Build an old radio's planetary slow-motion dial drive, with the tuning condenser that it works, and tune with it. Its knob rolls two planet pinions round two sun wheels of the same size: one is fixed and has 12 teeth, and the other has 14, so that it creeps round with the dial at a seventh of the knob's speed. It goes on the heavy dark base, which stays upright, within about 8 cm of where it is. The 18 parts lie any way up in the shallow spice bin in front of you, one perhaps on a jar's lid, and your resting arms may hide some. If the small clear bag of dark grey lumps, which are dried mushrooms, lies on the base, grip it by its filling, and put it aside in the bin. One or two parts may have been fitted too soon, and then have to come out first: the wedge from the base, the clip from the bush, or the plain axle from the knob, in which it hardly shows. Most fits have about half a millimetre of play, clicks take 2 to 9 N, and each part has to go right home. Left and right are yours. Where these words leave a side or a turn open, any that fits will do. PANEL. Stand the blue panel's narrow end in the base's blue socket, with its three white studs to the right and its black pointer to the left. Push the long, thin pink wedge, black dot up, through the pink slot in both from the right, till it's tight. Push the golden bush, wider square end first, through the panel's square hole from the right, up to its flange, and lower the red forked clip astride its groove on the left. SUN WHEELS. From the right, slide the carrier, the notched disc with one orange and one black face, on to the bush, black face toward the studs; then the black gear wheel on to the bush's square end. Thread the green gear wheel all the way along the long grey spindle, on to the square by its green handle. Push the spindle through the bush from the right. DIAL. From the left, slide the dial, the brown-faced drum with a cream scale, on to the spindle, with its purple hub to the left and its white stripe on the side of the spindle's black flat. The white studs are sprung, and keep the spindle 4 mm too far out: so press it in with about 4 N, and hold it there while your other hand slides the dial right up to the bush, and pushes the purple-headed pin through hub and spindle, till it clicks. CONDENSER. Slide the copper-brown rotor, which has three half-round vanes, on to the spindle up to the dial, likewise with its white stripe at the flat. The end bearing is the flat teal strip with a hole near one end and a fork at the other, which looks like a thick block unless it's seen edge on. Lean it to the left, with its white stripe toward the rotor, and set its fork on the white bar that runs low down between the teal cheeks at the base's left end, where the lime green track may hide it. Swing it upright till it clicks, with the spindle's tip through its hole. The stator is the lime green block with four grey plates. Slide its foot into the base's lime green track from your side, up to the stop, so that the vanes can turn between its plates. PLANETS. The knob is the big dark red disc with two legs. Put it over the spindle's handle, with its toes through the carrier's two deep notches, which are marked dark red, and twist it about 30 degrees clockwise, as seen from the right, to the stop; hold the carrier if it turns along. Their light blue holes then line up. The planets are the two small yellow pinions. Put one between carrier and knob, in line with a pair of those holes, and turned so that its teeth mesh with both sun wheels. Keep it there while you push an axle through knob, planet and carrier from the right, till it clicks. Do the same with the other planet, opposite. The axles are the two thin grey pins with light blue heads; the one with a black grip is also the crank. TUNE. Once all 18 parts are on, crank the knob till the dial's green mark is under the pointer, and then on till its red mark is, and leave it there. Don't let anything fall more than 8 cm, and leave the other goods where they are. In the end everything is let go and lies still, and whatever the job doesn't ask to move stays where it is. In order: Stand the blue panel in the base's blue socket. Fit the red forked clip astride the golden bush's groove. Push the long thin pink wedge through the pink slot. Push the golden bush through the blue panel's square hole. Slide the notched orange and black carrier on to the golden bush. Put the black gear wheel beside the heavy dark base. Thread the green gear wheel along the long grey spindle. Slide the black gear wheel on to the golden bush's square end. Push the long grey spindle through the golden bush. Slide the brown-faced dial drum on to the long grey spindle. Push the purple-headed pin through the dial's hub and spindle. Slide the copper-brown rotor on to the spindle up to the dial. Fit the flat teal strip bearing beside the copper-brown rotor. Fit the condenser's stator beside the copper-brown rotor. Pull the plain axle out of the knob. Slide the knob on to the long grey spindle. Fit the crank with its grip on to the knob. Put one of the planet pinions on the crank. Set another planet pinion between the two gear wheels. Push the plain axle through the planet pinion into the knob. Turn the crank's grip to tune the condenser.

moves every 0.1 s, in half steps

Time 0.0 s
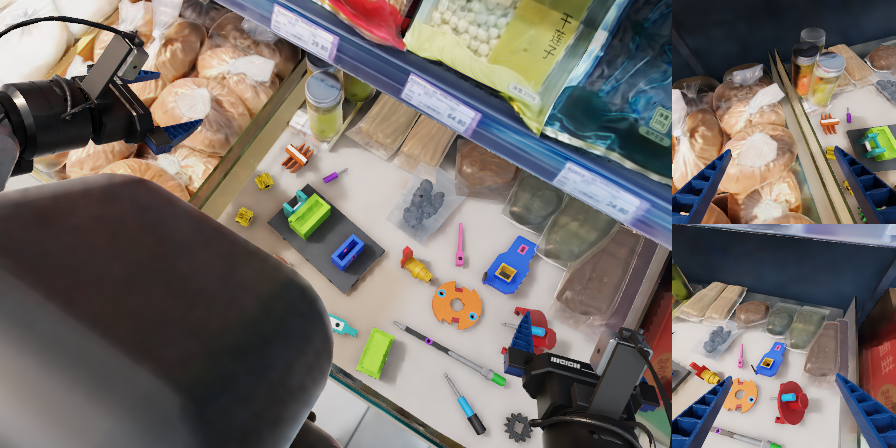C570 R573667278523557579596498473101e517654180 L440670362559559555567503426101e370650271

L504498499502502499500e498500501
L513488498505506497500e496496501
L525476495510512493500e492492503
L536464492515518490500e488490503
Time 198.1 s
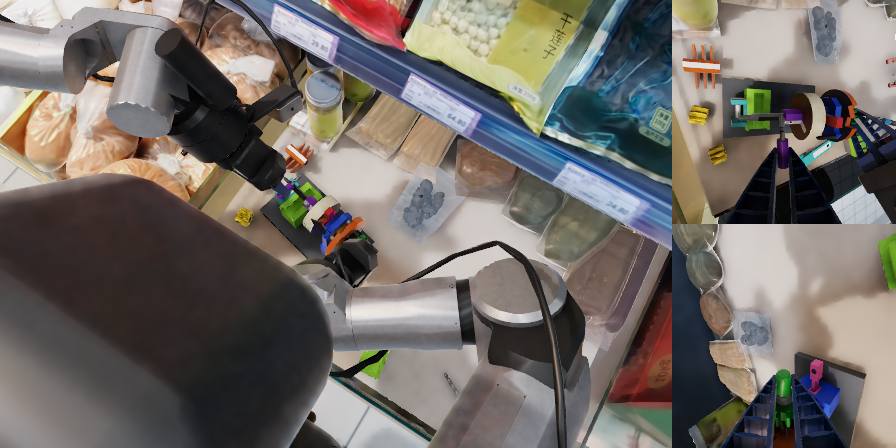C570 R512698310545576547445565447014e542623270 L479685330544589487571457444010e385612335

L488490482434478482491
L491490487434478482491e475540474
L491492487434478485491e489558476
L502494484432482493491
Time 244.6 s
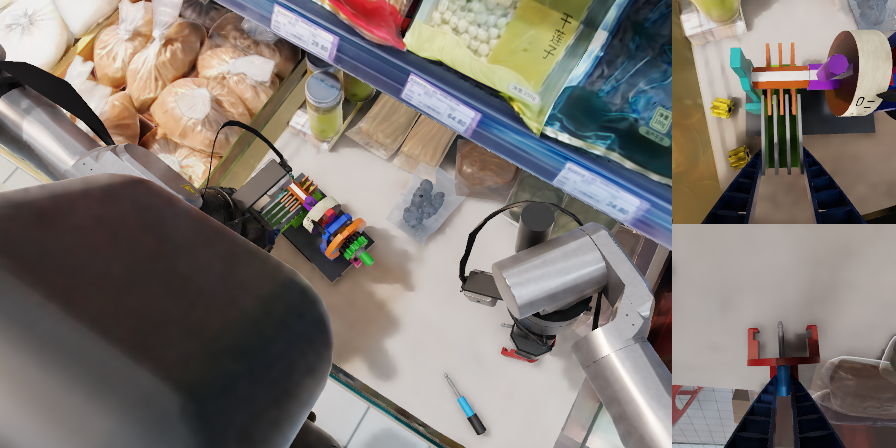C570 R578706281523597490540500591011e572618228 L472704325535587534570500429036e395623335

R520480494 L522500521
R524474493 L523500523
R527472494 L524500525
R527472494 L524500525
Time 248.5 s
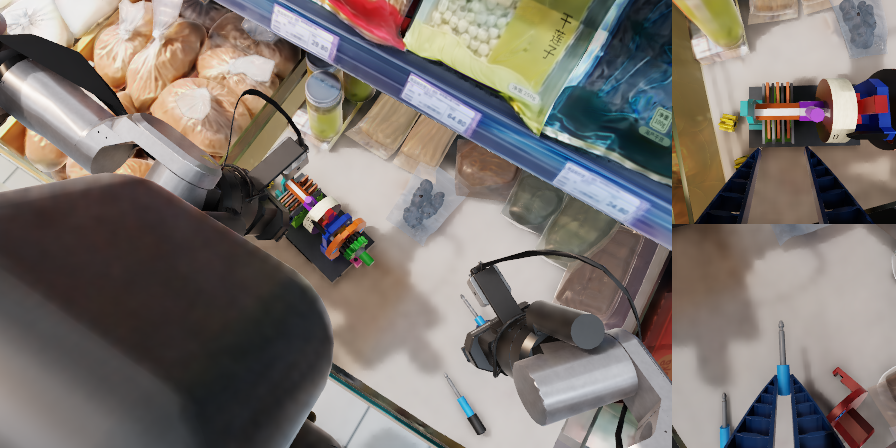C570 R555708284489593535590494543011e573613203 L478694326531590531571500429043e403619339

R425552496526540528490 L548452436494502502474
R438558494519528524490 L567466428500502500474
R467546494508514512490 L573480426505502497487e620544484
R490532492 L575488432508502494500e617538473
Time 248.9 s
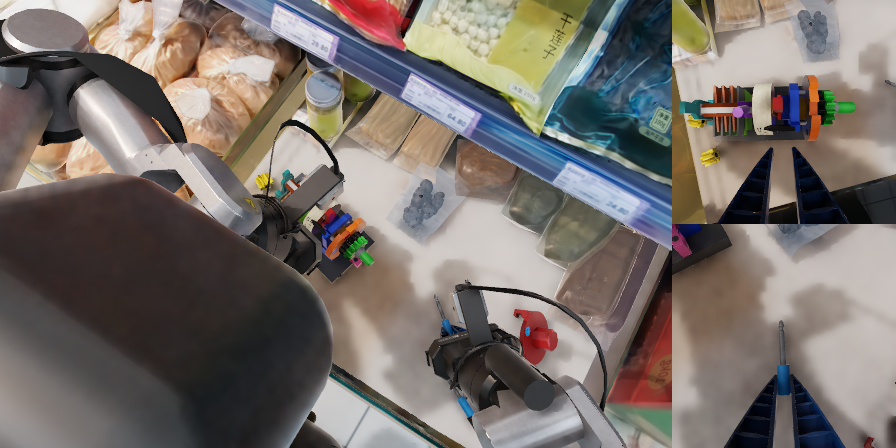C570 R545717284485586548596501527011e569621196 L491688312532589532571500429018e422623338

R500514500 L548504460
R499506498 L525514488
R501504497 L508510502
R501504497 Le505488504
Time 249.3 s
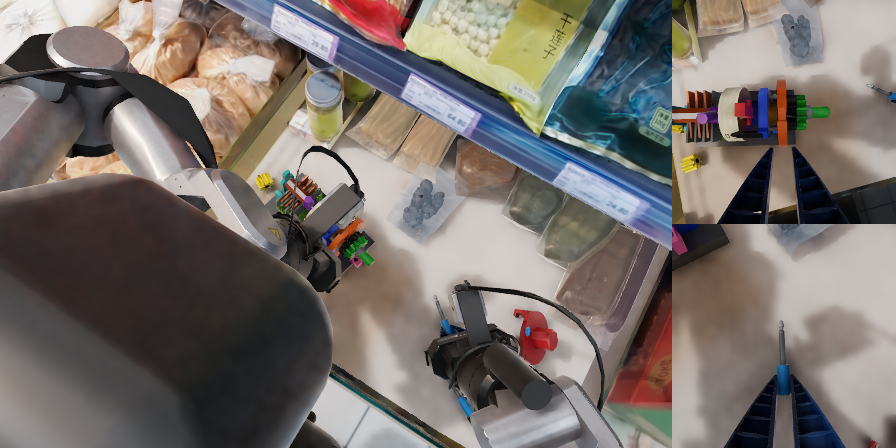C570 R545718284485586548596501527011e568622196 L496690309533589533570501429018e431626336

Le505486504
hold
hold
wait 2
L502508503
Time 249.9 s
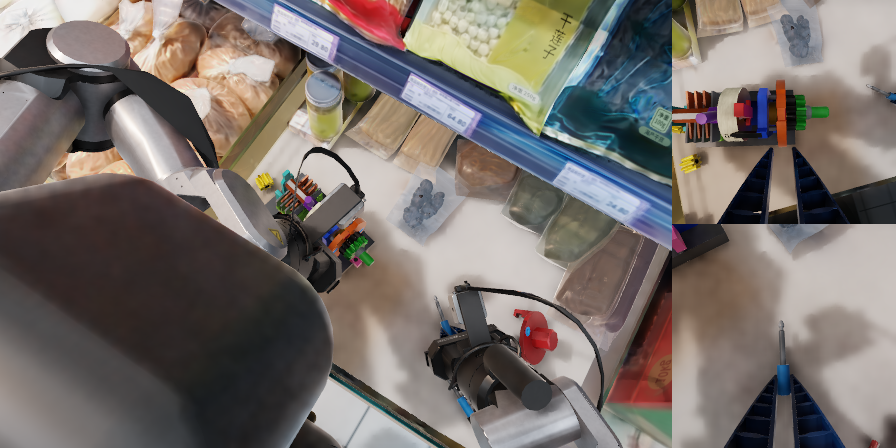C570 R545719283485586548596501527011e568623196 L496690309533588533570501429018e431624336

L505518507
R500506500 L505520507
R500512500 L505518507e505488504
R500516500503500501490 L505514504e506484505
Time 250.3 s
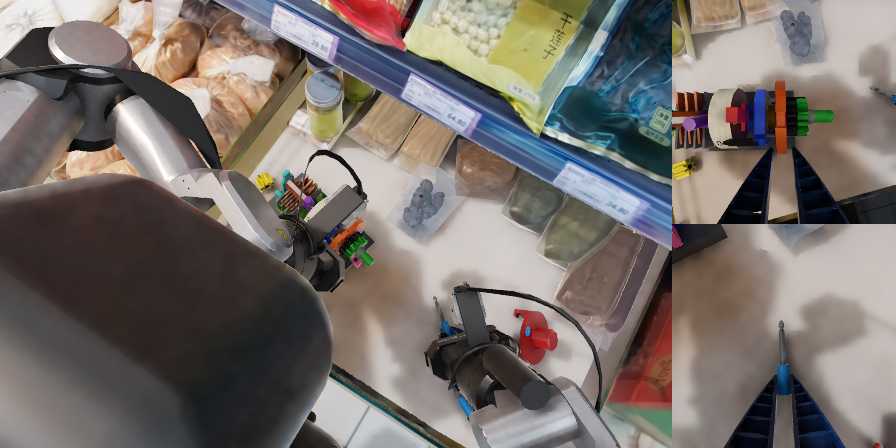C570 R545720284485586548596501527011e568623196 L497693310533589533570500429018e431624336

R500516500 L505510507
R499510498501502502514 L502506503500500500490
R500502500501500502511 L501502502500500500490
R500500500500500500507 L500500500500500500495
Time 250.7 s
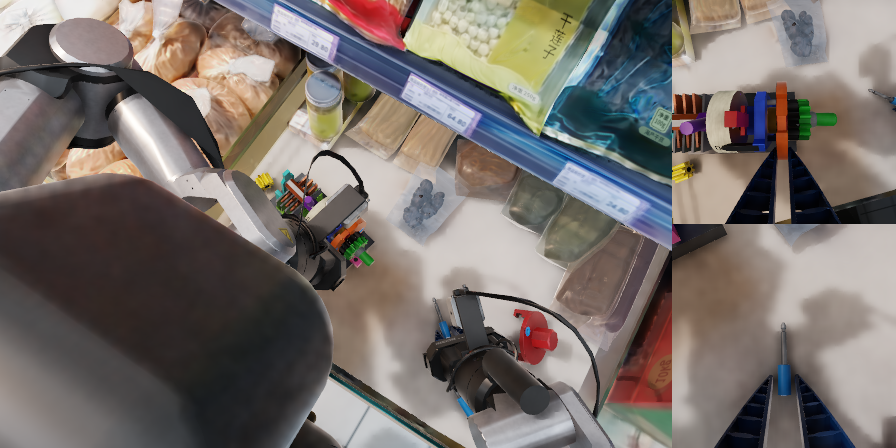C570 R545722284485586549596501527021e567624196 L497694311533589533570500429009e431624336

hold
hold
hold
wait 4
R501490494 L501498502
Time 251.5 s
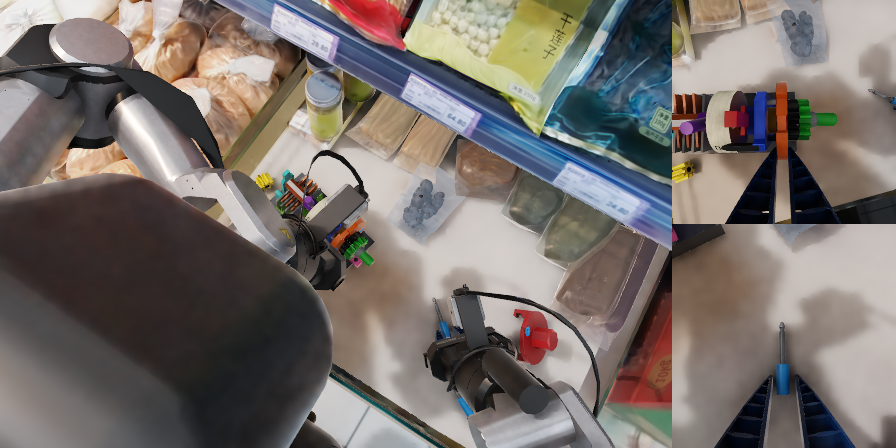C570 R545722283485586549596501527021e567624196 L497694311533589533570500429009e432623336

R503482491 L503496501
R513464484498510501500 L505490504497500502500
R519450478498518501500 L507486507495500506500
R530460487497540502500 L511484509495500503500e508470509
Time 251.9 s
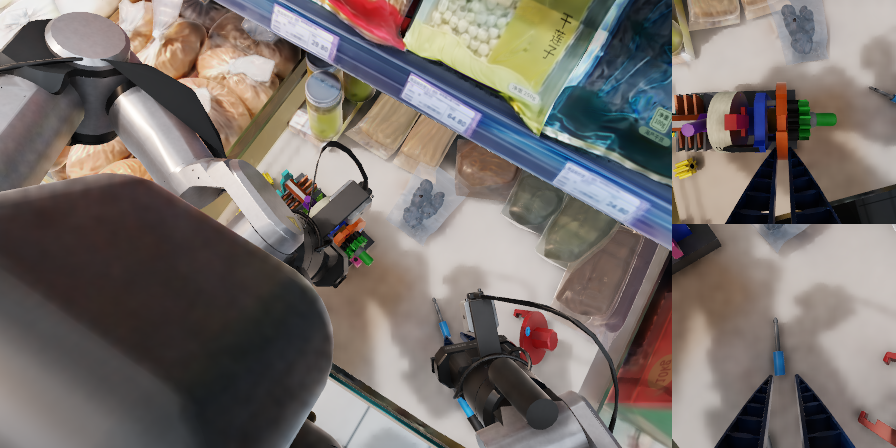C570 R549714280490587549599503514021e568619192 L497693311530591530570501429009e432622337

R537476497493564507500 L512482511497500502500e508470509
R534480504494568509500 L512484511496500505500
R536478507494568509500 L513484513495500503500
R536478507493570507524 L516484513497500502500
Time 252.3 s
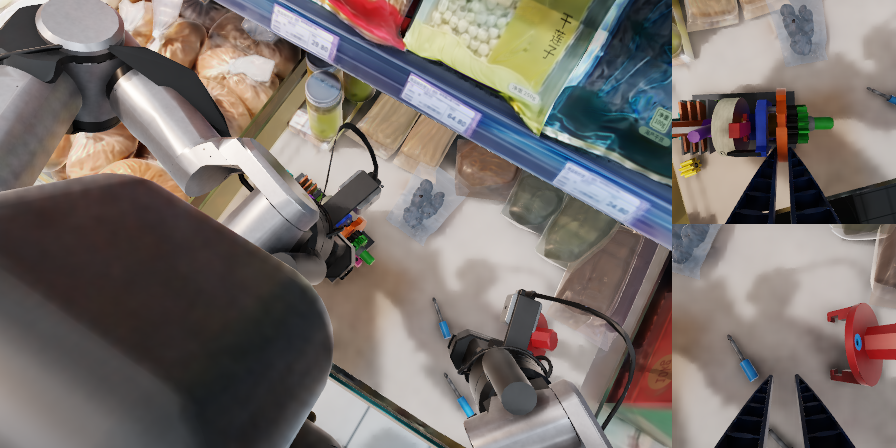C570 R557711278510590543592508462027e564626190 L499691312526593526570501428009e433617338

R536476510495568506524 L517486515497498502500
R533476514496568508513 L517488515497498502500
R538476513495568506500 L517490515497500502500
R539476515495568506500 L513492513497500502500
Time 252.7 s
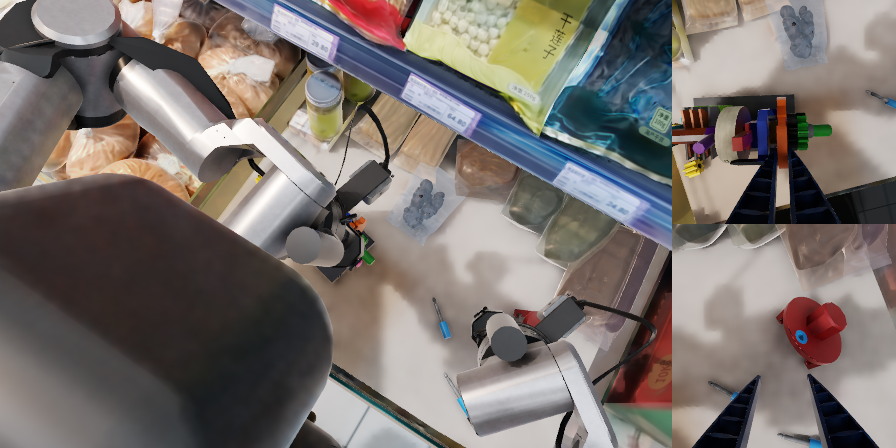C570 R564707278523593529564508424045e562634196 L501690314523594523570501428009e434615338

R539476515495570506500 L512494511
R539476515495570506500 L507496507
R539476515496568508500 L506496505
R538478513496570508500 L505496504
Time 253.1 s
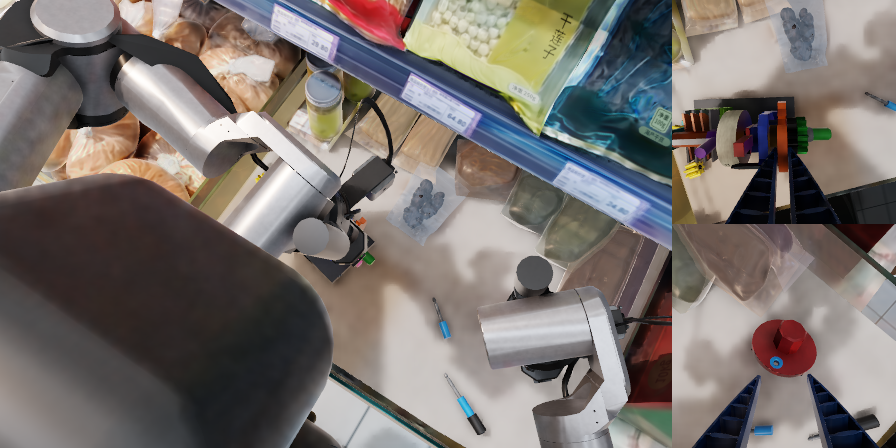C570 R573703279528596507509505401045e560641211 L501689315522595522570500429009e434615339

R540480512493570507500 L505496504
R538502510495560506500e513484559 L505498504
R539524507496550505500e517478542 L505498504
R530530499496526501500 L504498502
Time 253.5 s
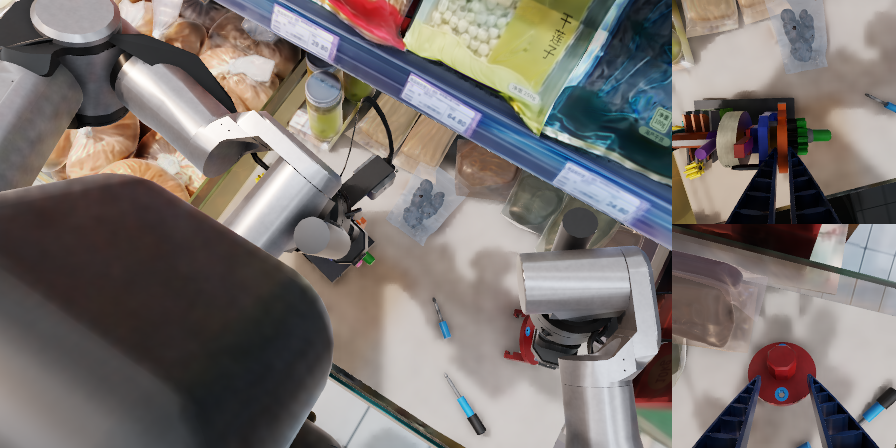C570 R580705280524597492468500405045e561640221 L502689315523595523570500429009e434615339

R514528503
R503516501
R502506499e508490497
Re509488499
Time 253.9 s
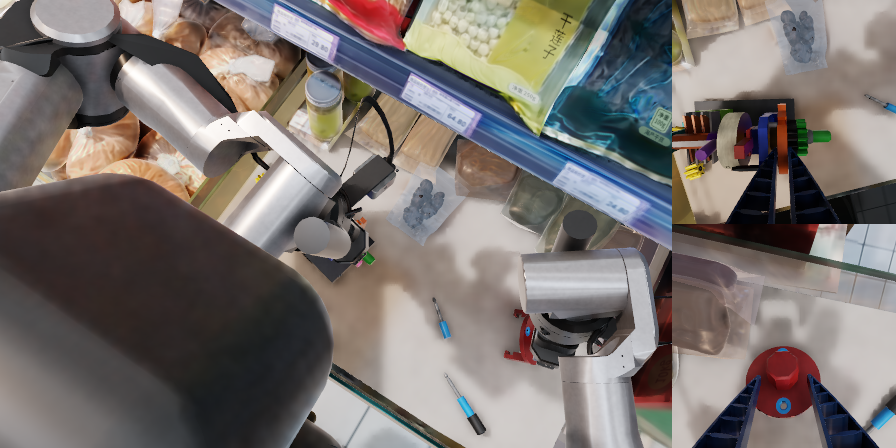C570 R581708279524597491467500406045e561640221 L502689315523595523570500429009e434615339

R504498502
hold
hold
R504508502
R506518501501498502500
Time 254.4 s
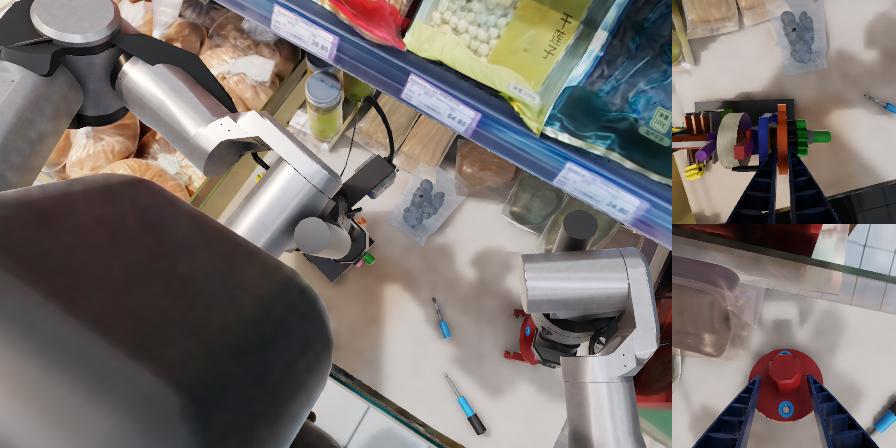C570 R582709280524597492467500405045e562639221 L502689316523595523570500429009e434615339

R503524498
R503526493e508490497
R502522496e511486498
R508514494
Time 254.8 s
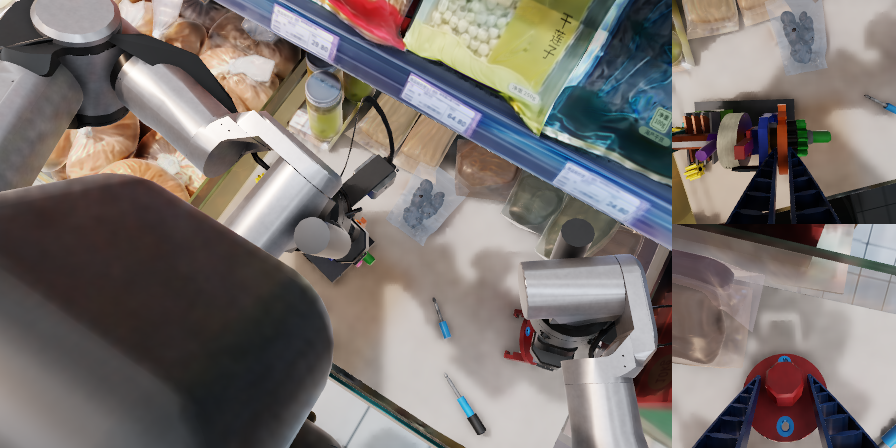C570 R582713280523597492468500405045e563638221 L502689316523595523570500429009e434615339

R503508498500500500460 L500500500500500500508
R501504497500500500460 L500500500500500500508
R501502497500500500470 L497500499498500501506
R501502497500500500470 L496502498
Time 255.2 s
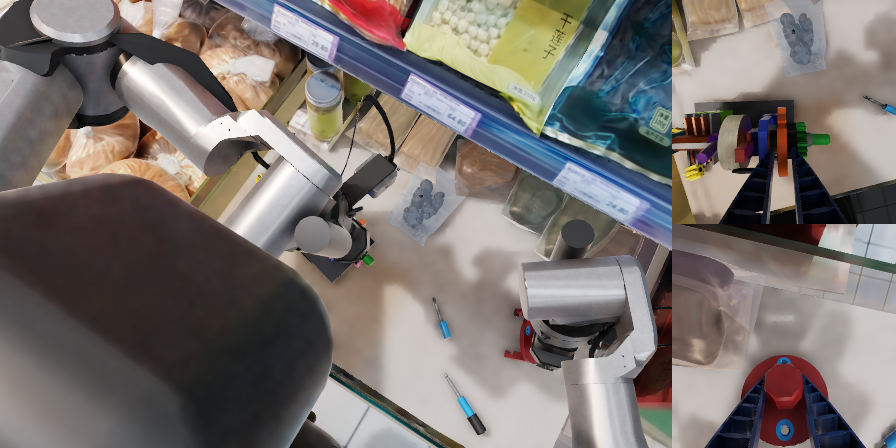C570 R582714280523597493468500405032e563638221 L502689316523595523570500429017e434615339

R501502497500500500470
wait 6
R498492497
R497482495
R475468505510502493490
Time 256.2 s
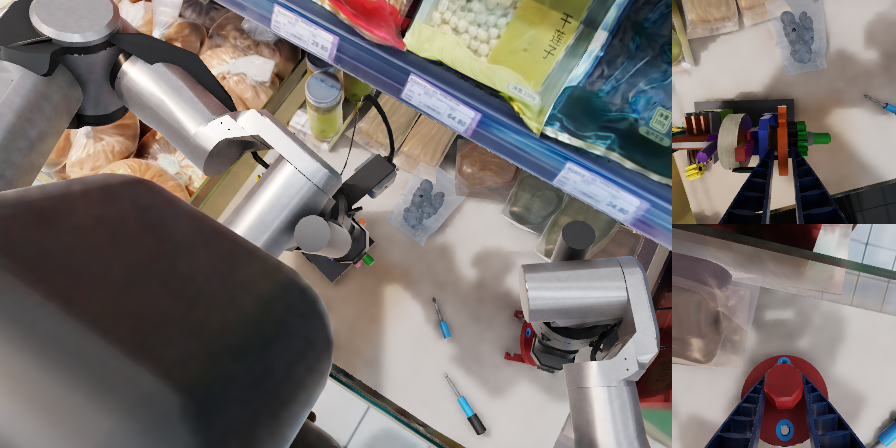C570 R581711279524597494467502406032e563638219 L502689316523595523570500429017e434615339

R452460518523504487490
R420472528535502484490e495506453
R405480535544502480490e483520454
R388486535548498485490
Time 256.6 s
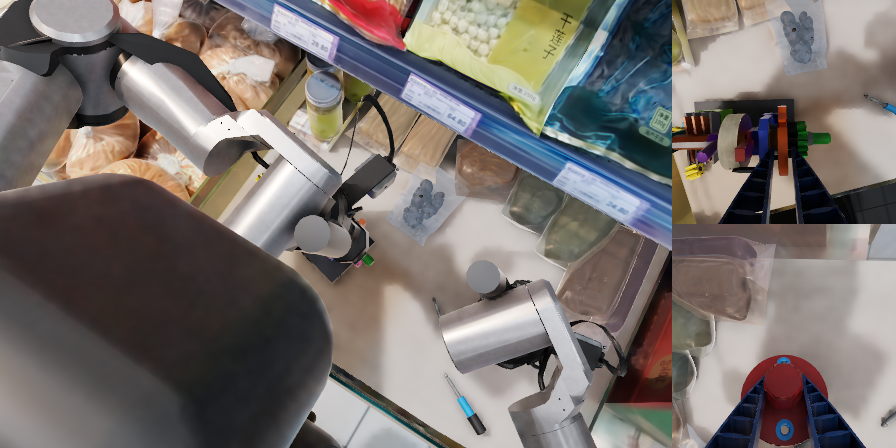C570 R567705286539590519466533412032e560641211 L502689316523595523570500429017e434615339

R379486539550498492490
R374488540553496503490
R372488539553494514490
R374488535555490528490
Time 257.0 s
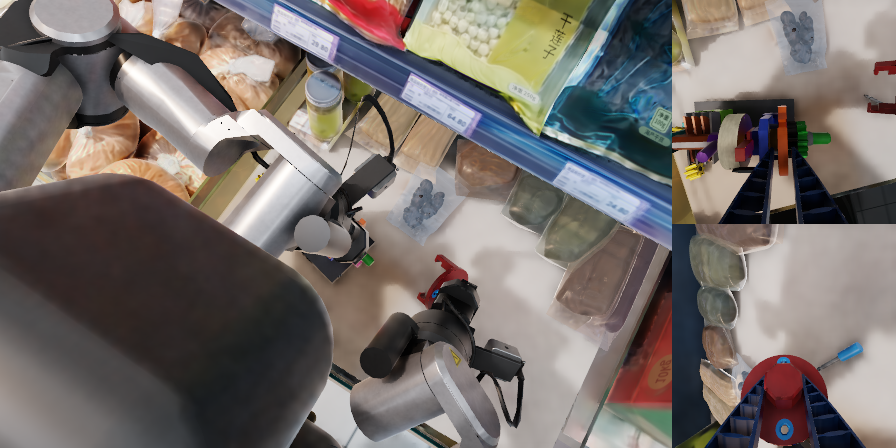C570 R542701297534575556465565433032e549648199 L502689316523595523570500429017e434615339

R377486536556486537490e443508408
R393492527548486535490e439508421
R405496524541490532490
R441502513521496517490
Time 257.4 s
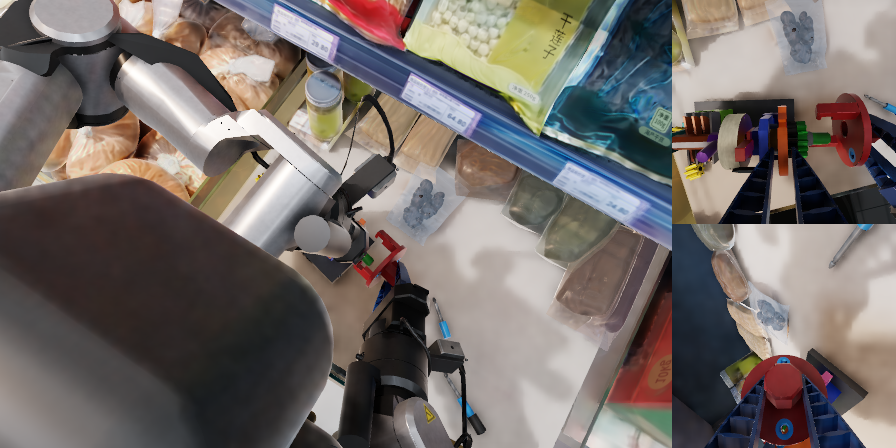C570 R521698303513557581455576454032e539650186 L502689316523595523570500429017e434615339

R468508503503500505490
R487500506
R495500503
hold
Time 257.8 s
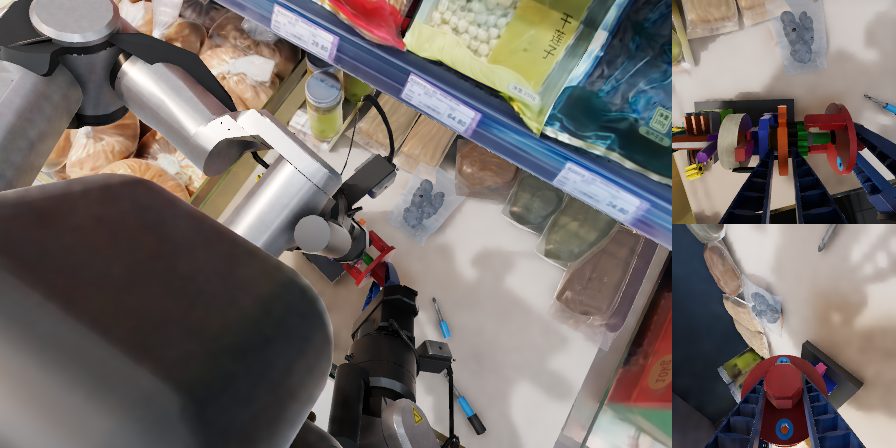C570 R518699304512556582454576455032e536651185 L502689316523595523570500429017e434615339

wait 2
R496498505
R491498508
R489498512
R489500512
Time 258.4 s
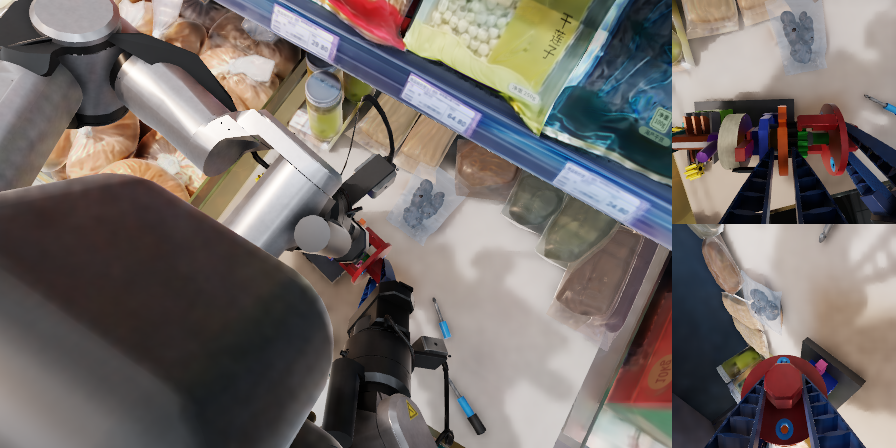C570 R516699305512556582454576454032e535653187 L502689316523595523570500429017e434615339

R489498512
R489498512
R489498512
R491500511
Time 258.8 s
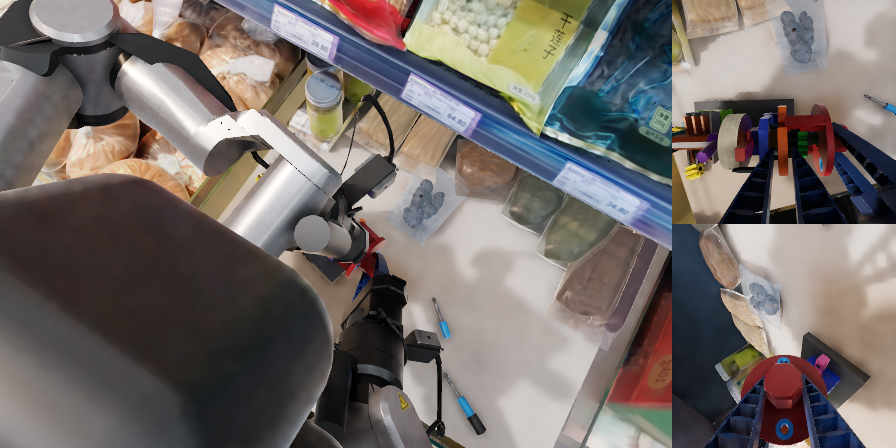C570 R514698308512556582454576455032e533655189 L502689316523595523570500429017e434615339

R496500508
hold
hold
hold
R498498504
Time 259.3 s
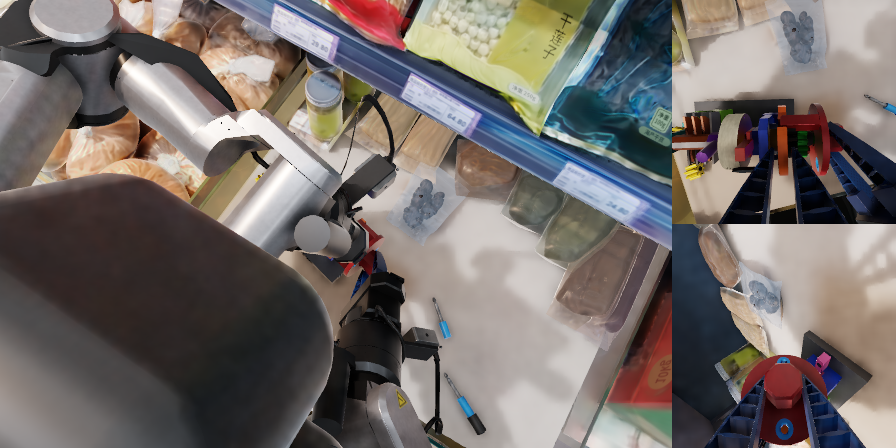C570 R513698308512556582454576455032e533655190 L502689316523595523570500429017e434615339

R495500506498500501490
R493500507
R495498506
R496500505
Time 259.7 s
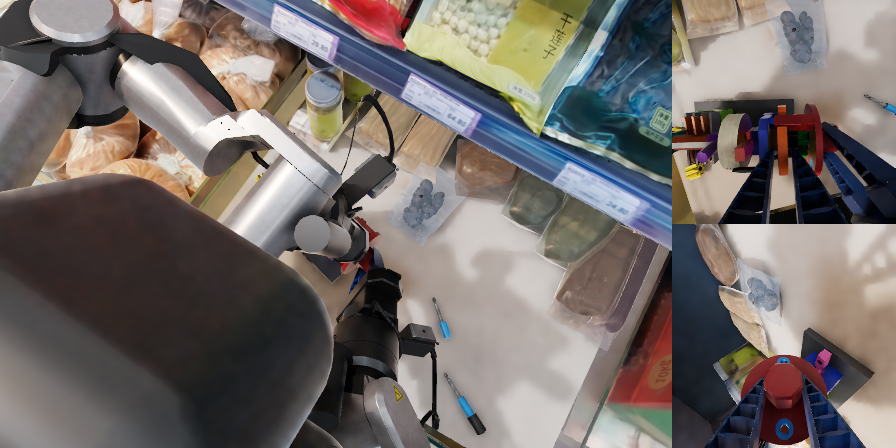C570 R512698309512557581453575454032e532656191 L502689316523595523570500429017e434615339

R498500504
hold
hold
hold
L500500500500500500483
